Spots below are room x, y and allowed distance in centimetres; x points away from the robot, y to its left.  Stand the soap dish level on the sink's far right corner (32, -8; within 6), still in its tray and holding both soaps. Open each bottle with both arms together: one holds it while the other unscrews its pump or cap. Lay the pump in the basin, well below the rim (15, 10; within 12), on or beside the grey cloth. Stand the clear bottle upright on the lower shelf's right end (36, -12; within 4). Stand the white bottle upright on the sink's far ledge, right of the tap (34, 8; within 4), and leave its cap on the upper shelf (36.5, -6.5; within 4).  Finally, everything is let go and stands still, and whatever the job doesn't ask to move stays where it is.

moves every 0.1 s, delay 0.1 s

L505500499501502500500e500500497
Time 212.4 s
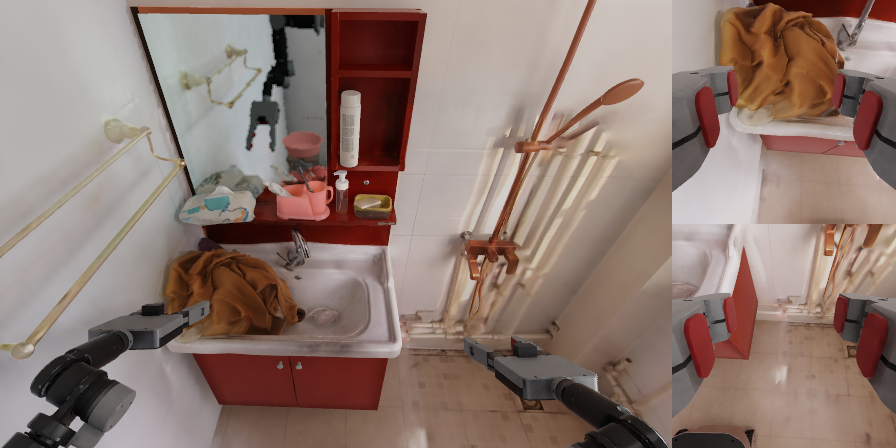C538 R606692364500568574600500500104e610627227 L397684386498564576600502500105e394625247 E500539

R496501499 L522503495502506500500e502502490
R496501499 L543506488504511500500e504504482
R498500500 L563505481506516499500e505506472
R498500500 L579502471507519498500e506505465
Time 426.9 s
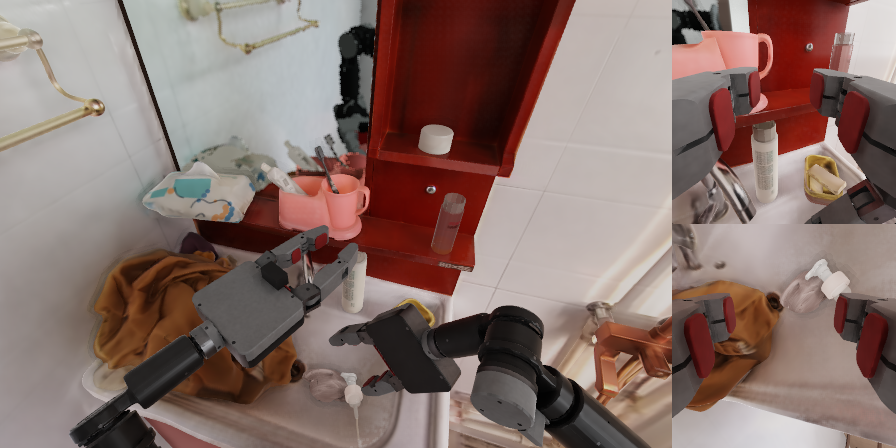C539 R510679340455583532555554436106e592624269 L501609362568500573573504432063e393633245 E500539

hold
hold
hold
hold
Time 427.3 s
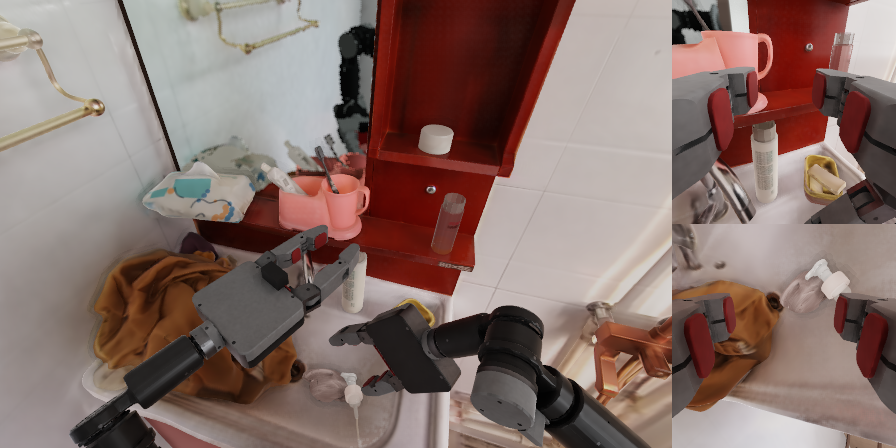C539 R510679340455583532555554436106e592624269 L501609362568500573573504432066e393633245 E500539

hold
hold
hold
hold
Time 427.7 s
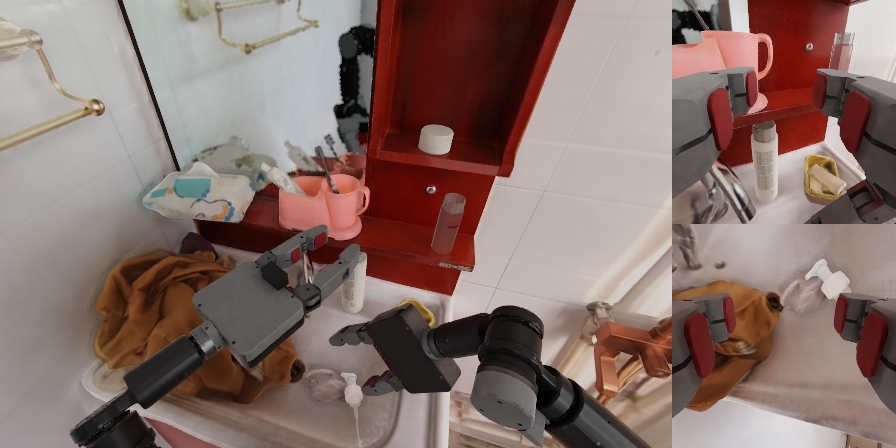C539 R510679340455583532555554436106e592624269 L501609362568500573573504432064e393633245 E500539

hold
hold
hold
hold
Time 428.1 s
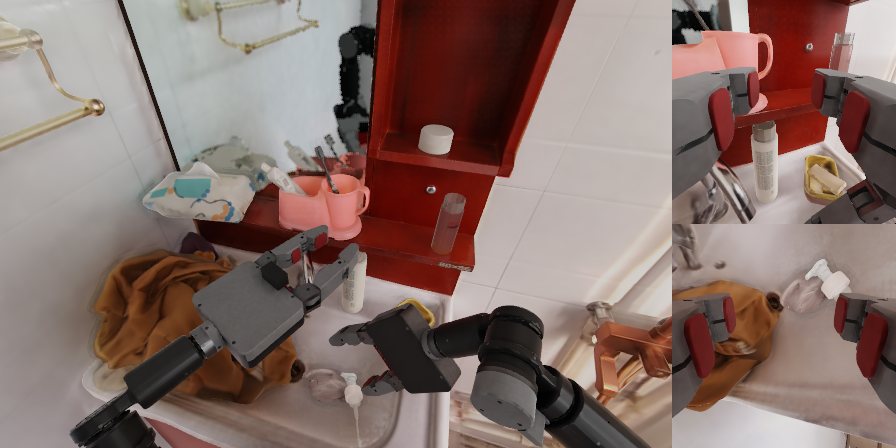C539 R510679340455583532555554436106e592624269 L501609362568500573573504432062e393633245 E500539

L500500500500500500505
hold
hold
L500500500500500500506
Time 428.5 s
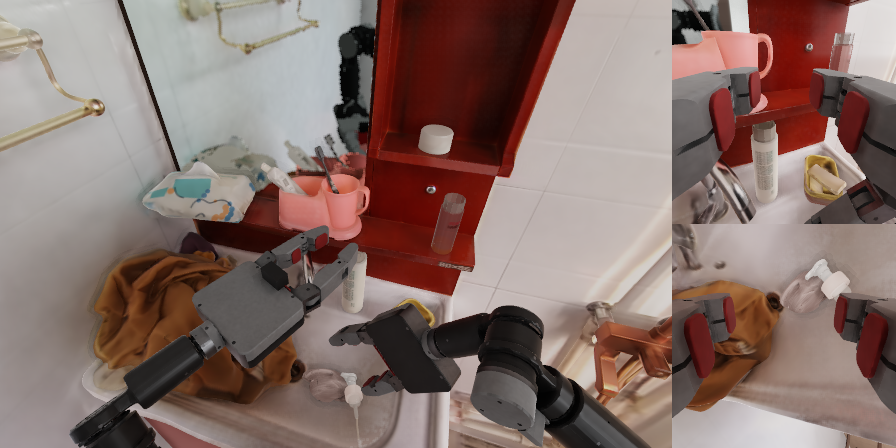C539 R510679340455583532555554436106e592624269 L501609362568500573573504432063e393633245 E500539

hold
hold
L500500500500500500505
hold
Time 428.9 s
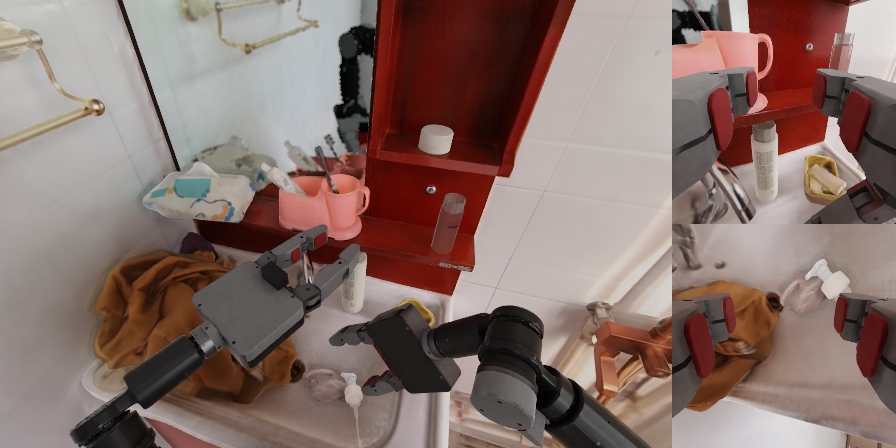C539 R510679340455583532555554436106e592624269 L501609362568500573573504432066e393633245 E500539

hold
hold
hold
hold
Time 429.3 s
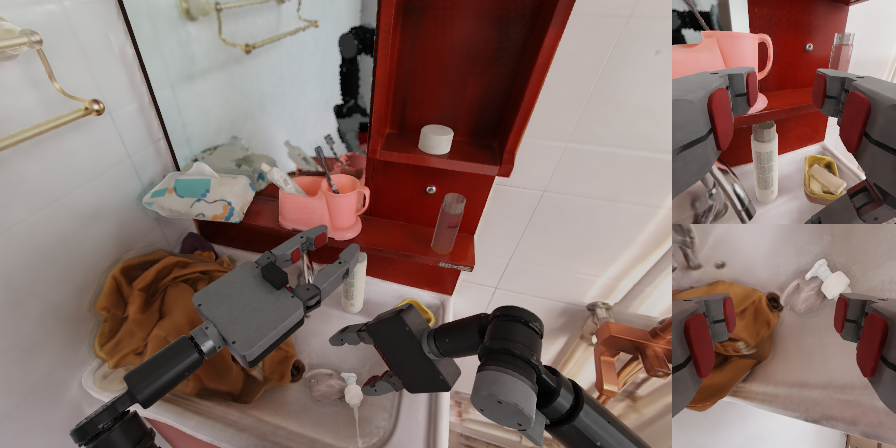C539 R510679340455583532555554436106e592624269 L501609362568500573573504432064e393633245 E500539

hold
L500500500500500500505
hold
hold
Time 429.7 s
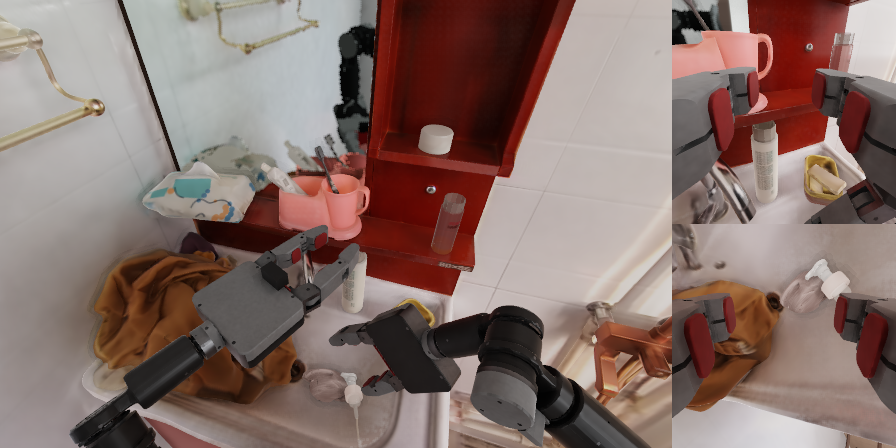C539 R510679340455583532555554436106e592624269 L501609362568500573573504432062e393633245 E500539

L500501500500500500505
hold
hold
hold
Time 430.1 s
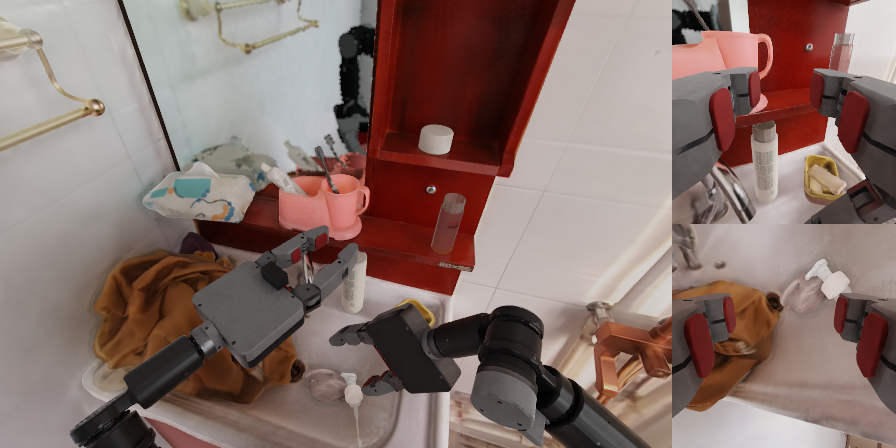C539 R510679340455583532555554436106e592624269 L501609362568500573573504432062e393633245 E500539

hold
hold
hold
L500500500500500500505
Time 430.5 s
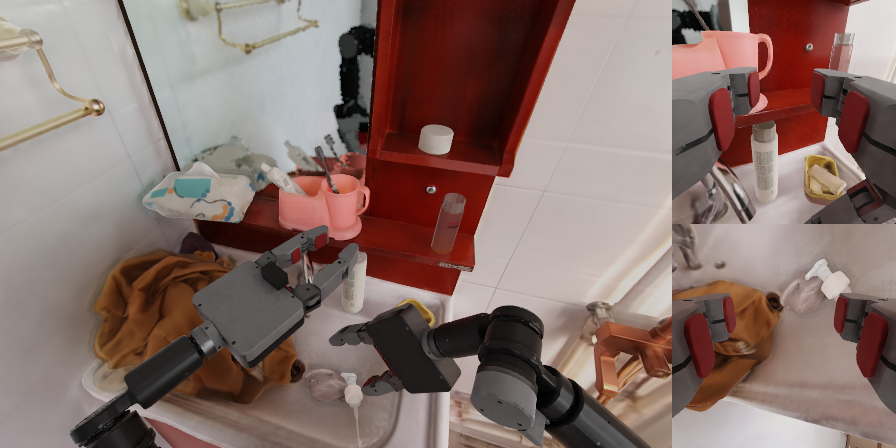C539 R510679340455583532555554436106e592624269 L501609362568500573573504432064e393633245 E500539

hold
hold
L500500500500500500506
hold
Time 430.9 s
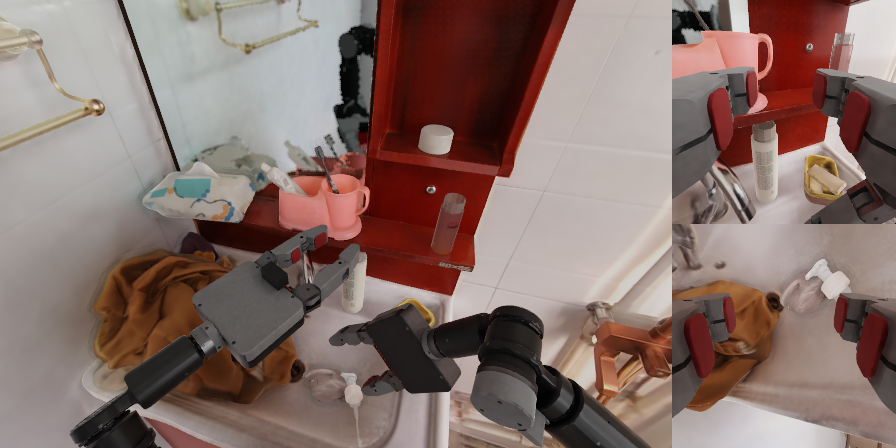C539 R510679340455583532555554436106e592624269 L501609362568500573573504432065e393633245 E500539

hold
L500500500500500500506
hold
hold
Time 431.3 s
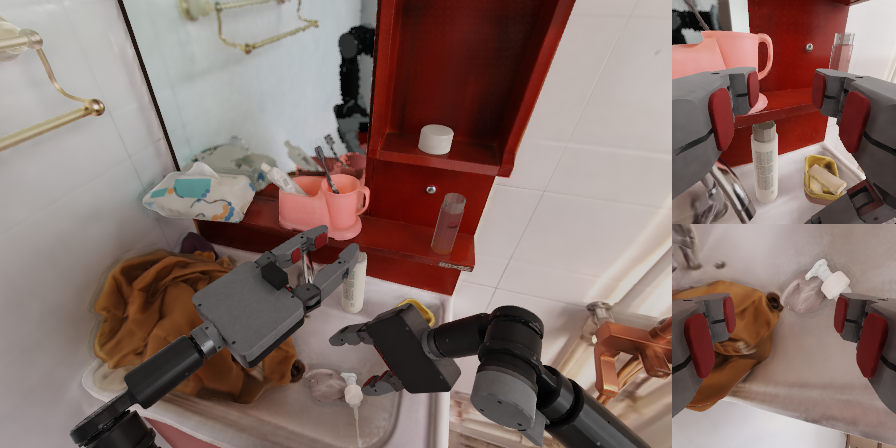C539 R510679340455583532555554436106e592624269 L501609362568500573573504432062e393633245 E500539

L500500500500500500506
hold
hold
L500500500500500500505
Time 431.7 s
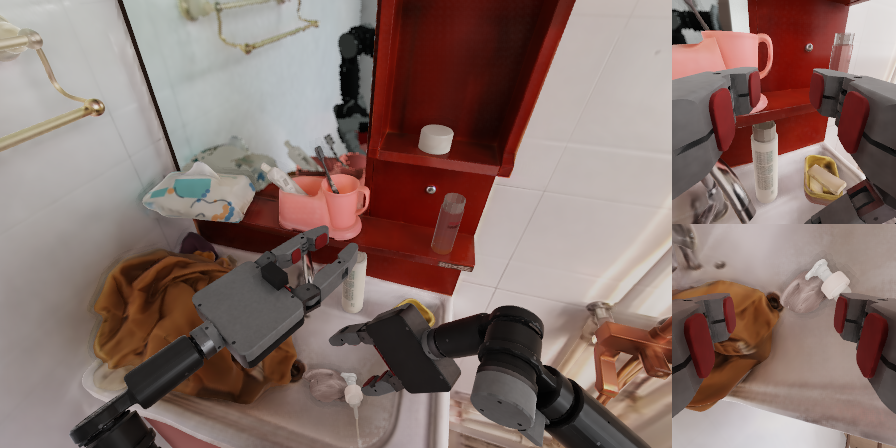C539 R510679340455583532555554436106e592624269 L501609362568500573573504432063e393633245 E500539

hold
hold
hold
hold
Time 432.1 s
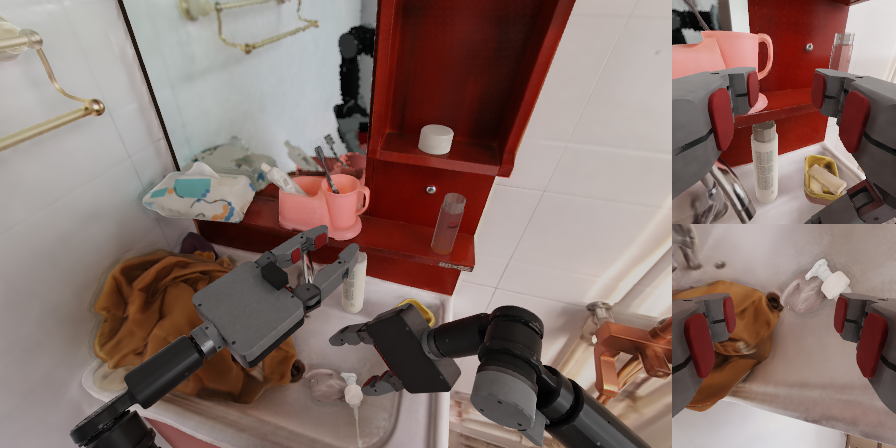C539 R510679340455583532555554436106e592624269 L501609362568500573573504432065e393633245 E500539

hold
hold
hold
hold
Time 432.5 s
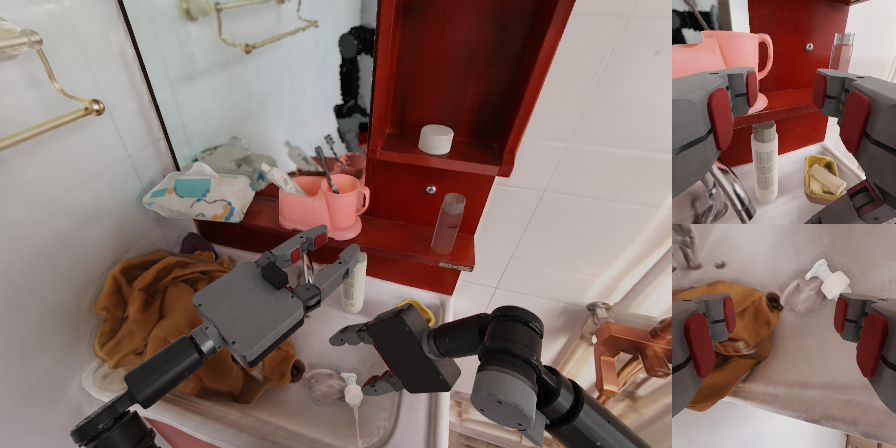C539 R510679340455583532555554436106e592624269 L501609362568500573573504432065e393633245 E500539

hold
L500500500500500500506
hold
hold
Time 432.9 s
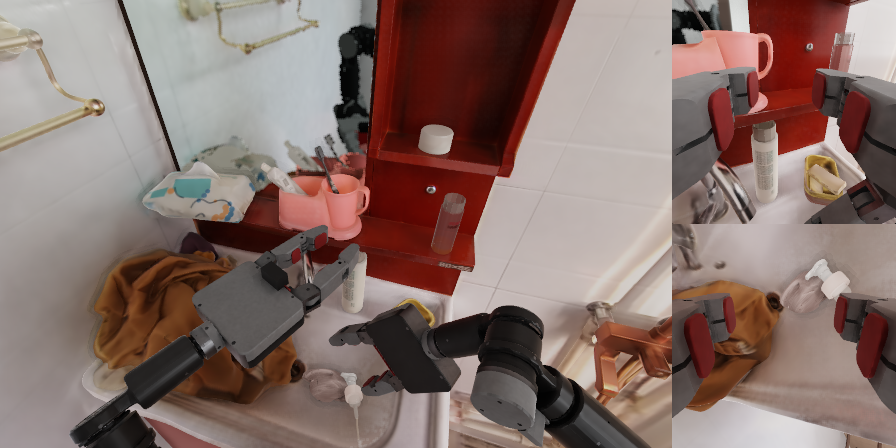C539 R510679340455583532555554436106e592624269 L501609362568500573573504432062e393633245 E500539

L500500500500500500505
hold
hold
hold
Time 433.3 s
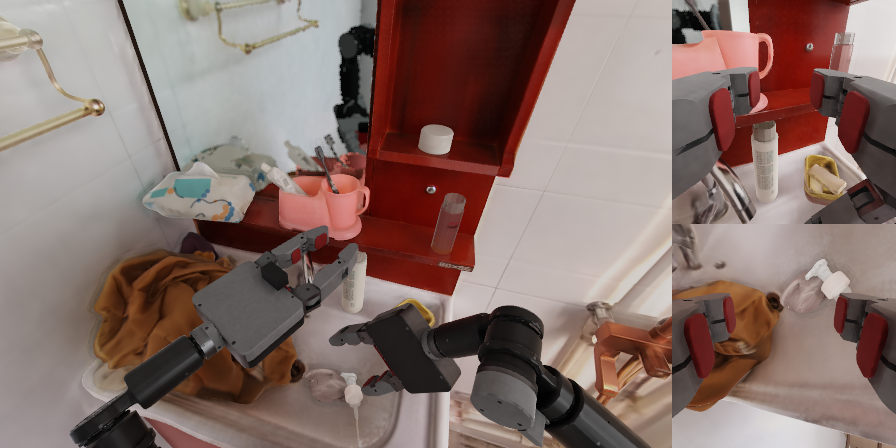C539 R510679340455583532555554436106e592624269 L501609362568500573573504432062e393633245 E500539

hold
hold
hold
L500500500500500500505
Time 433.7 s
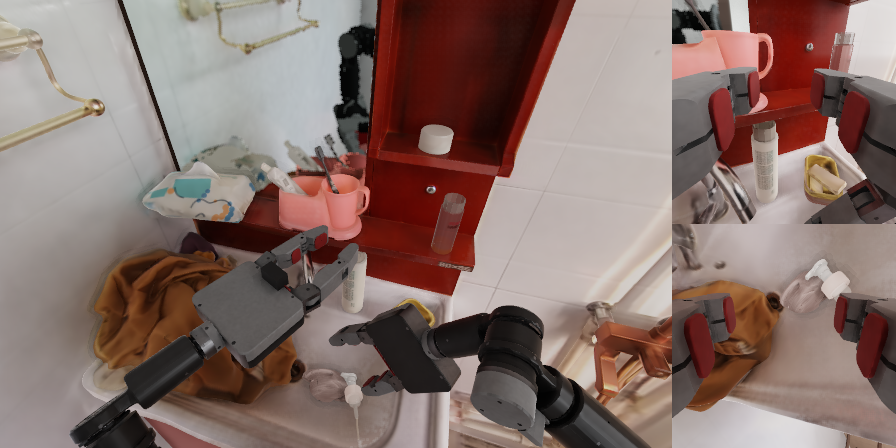C539 R510679340455583532555554436106e592624269 L501609362568500573573504432064e393633245 E500539

hold
hold
L500500500500500500506
hold
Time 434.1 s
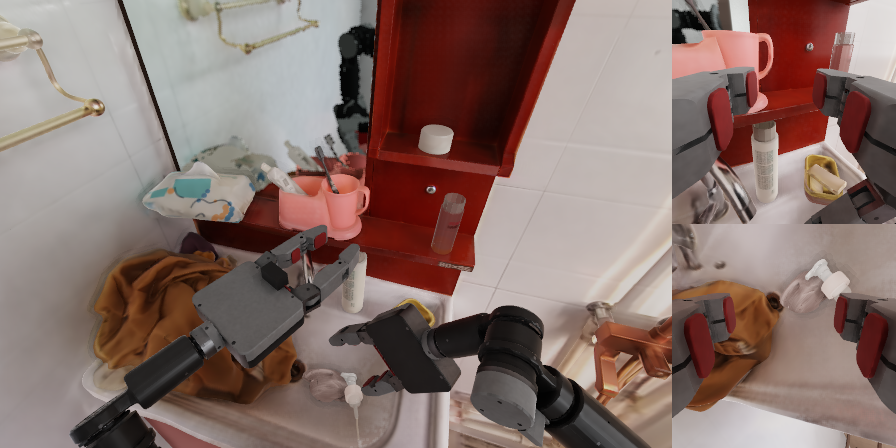C539 R510679340455583532555554436106e592624269 L501609362568500573573504432066e393633245 E500539

hold
L500500500500500500506
hold
hold
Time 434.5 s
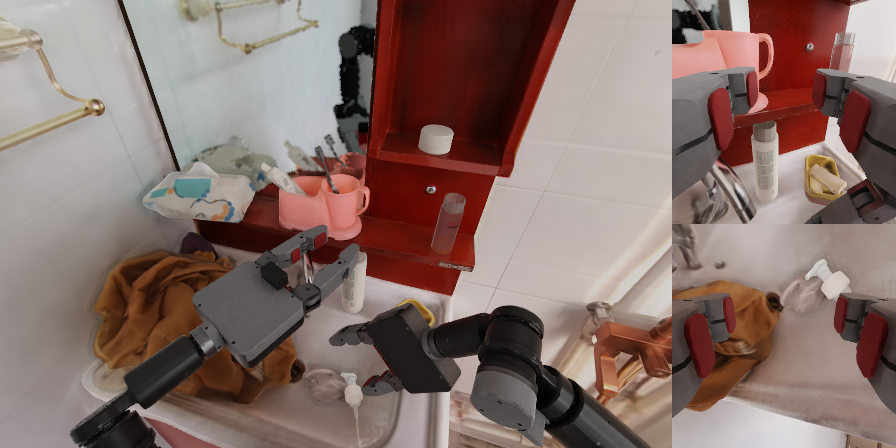C539 R510679340455583532555554436106e592624269 L501609362568500573573504432063e393633245 E500539

hold
hold
hold
hold
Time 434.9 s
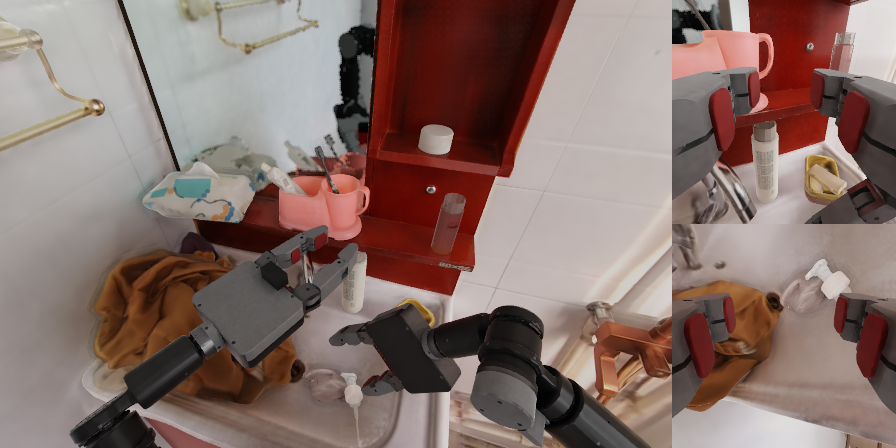C539 R510679340455583532555554436106e592624269 L501609362568500573573504432063e393633245 E500539

hold
hold
hold
hold
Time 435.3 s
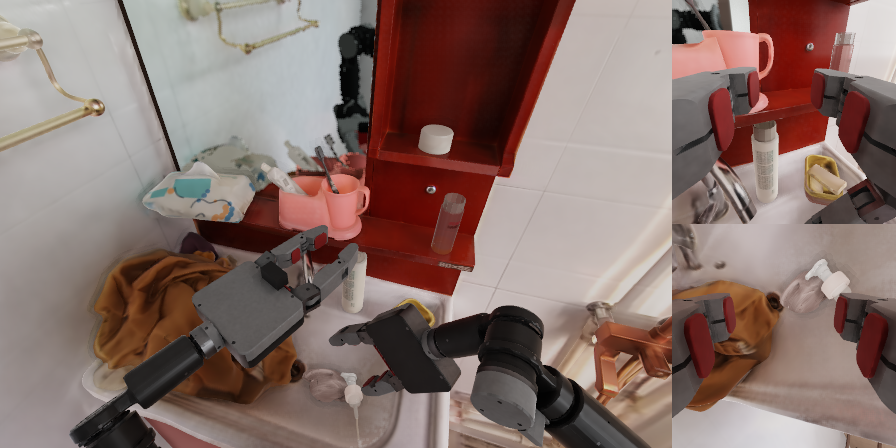C539 R510679340455583532555554436106e592624269 L501609362568500573573504432065e393633245 E500539

hold
hold
L500501500500500500505
hold
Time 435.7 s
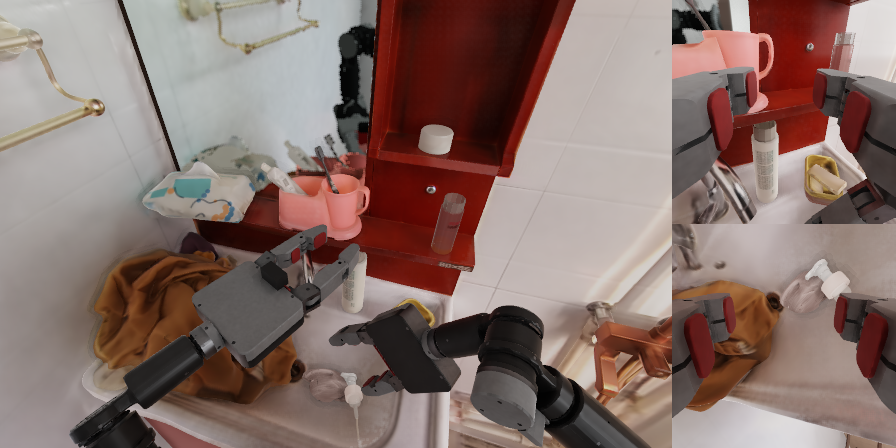C539 R510679340455583532555554436106e592624269 L501609362568500573573504432066e393633245 E500539

hold
L500500500500500500505
hold
hold
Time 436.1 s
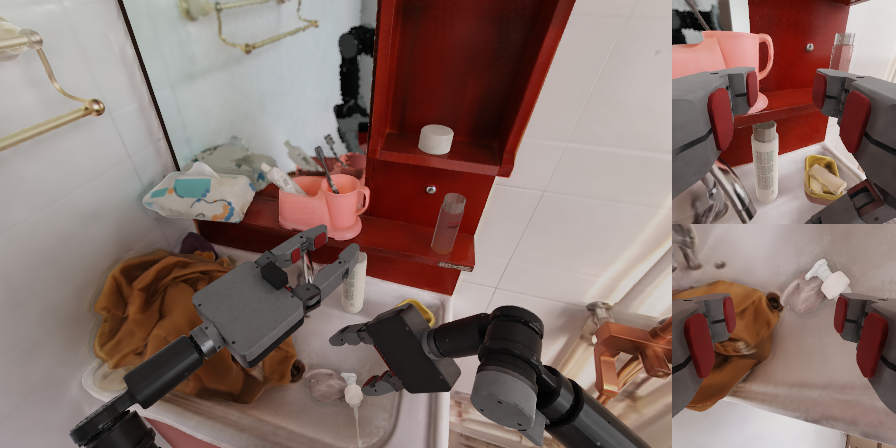C539 R510679340455583532555554436106e592624269 L501609362568500573573504432063e393633245 E500539

hold
hold
hold
hold
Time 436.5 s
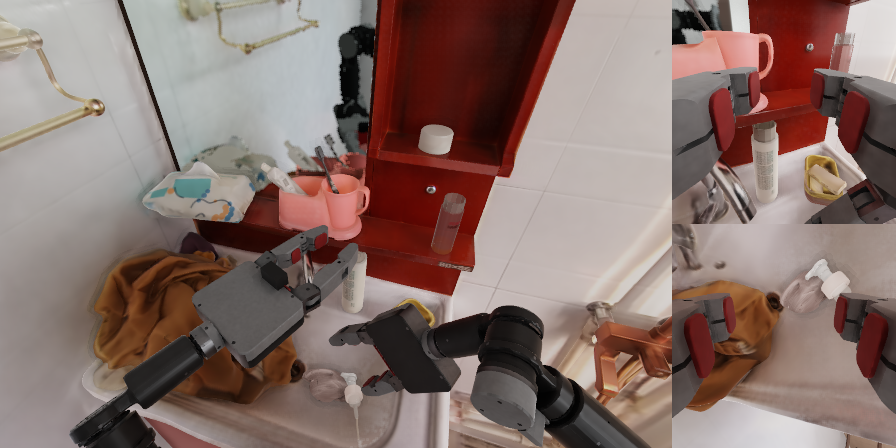C539 R510679340455583532555554436106e592624269 L501609362568500573573504432062e393633245 E500539

hold
hold
hold
L500500500500500500506
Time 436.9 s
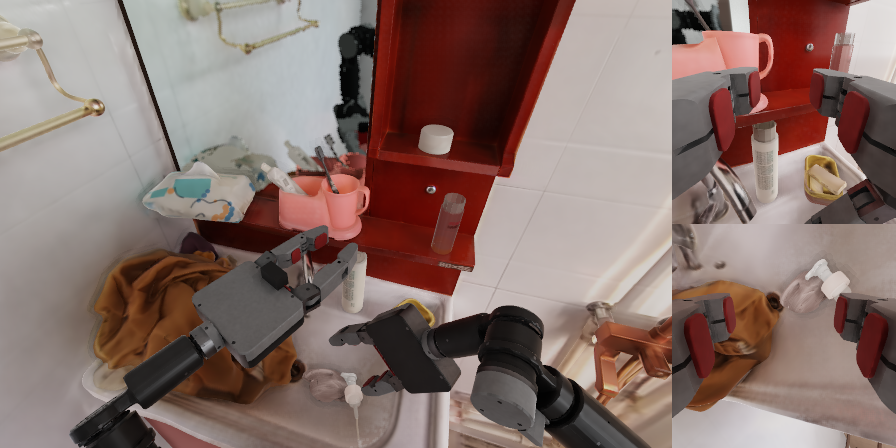C539 R510679340455583532555554436106e592624269 L501609362568500573573504432063e393633245 E500539

hold
hold
L500500500500500500506
hold
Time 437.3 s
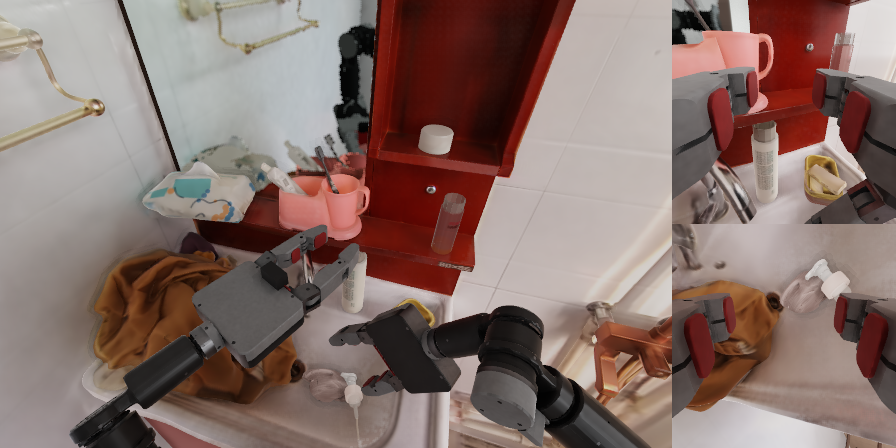C539 R510679340455583532555554436106e592624269 L501609362568500573573504432066e393633245 E500539

hold
hold
hold
hold
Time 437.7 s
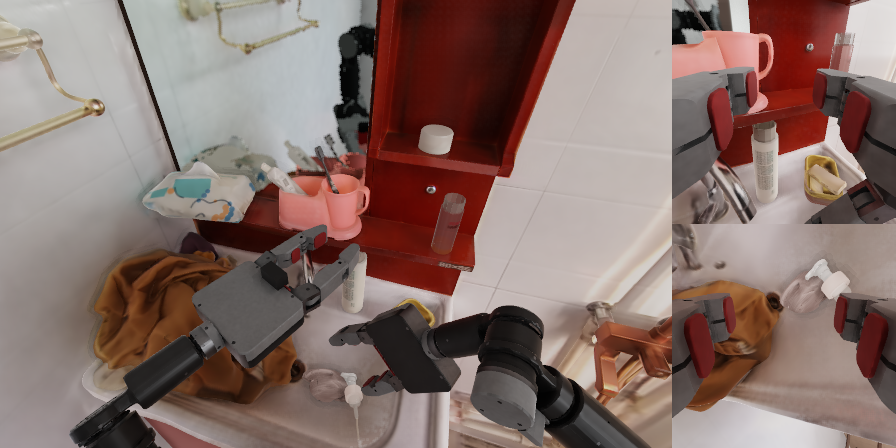C539 R510679340455583532555554436106e592624269 L501609362568500573573504432065e393633245 E500539

hold
hold
hold
hold
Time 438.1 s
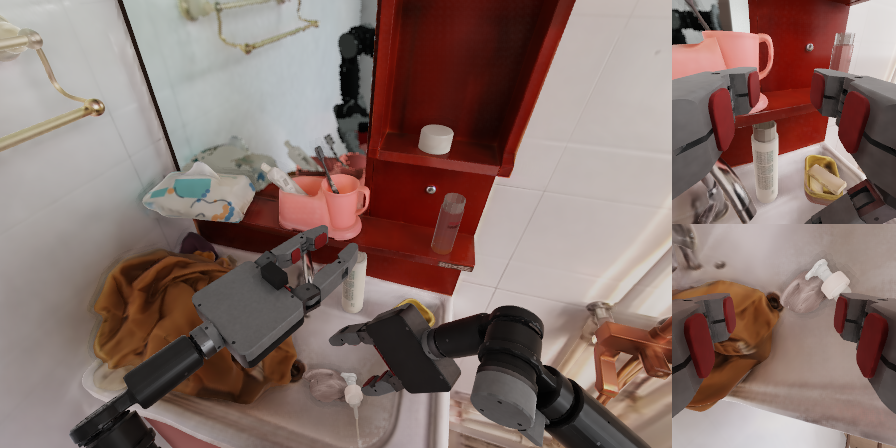C539 R510679340455583532555554436106e592624269 L501609362568500573573504432061e393633245 E500539

done
